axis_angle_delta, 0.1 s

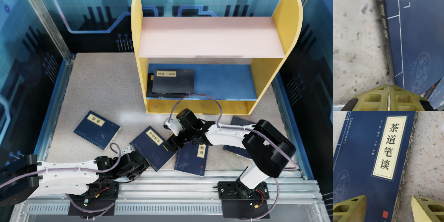R 202 -5 38, 9 63 -77, 81 -50 -31, 45. L 102 93 12, 33 -52 -79, 45 -65 62, 0. Camera -167 -3 945, 50 1 -86, 0 -100 -1

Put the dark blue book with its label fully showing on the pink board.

right position: -0.4 0.2 -1.2; rotation: 0.70 -0.02 0.72 5.1; gripper: 4.4
left position: -0.1 0.2 -0.2; rotation: 0.95 0.29 0.10 1.0; gripper: 0.0
